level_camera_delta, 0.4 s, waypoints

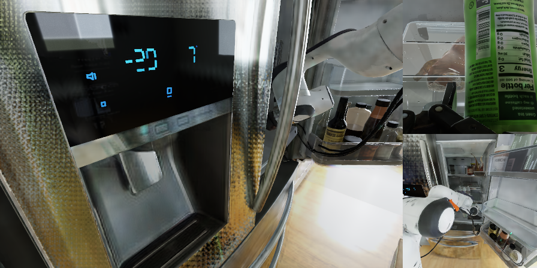R 174 374 796, -64 59 50, -62 0 -79, 88. Camera 498, -1 43 90, 100 3 0

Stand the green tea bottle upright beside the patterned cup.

R533411457501501502499
